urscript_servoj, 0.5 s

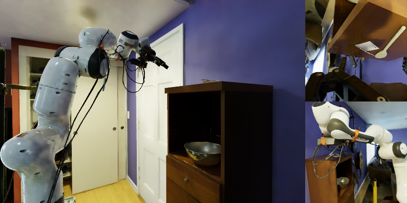R joints -21 15 73 -65 -70 66 84, 555 124 726, 39 -66 -64, 86 51 0, 87. Camera 114 -625 533, 44 90 -1, 90 -44 0
servoj([-0.3647, 0.2588, 1.2731, -1.1314, -1.2144, 1.1438, 1.4686])
rq_move(0)

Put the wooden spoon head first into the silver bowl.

servoj([-0.3023, 0.3078, 1.2644, -1.0607, -1.2406, 1.0950, 1.4658])
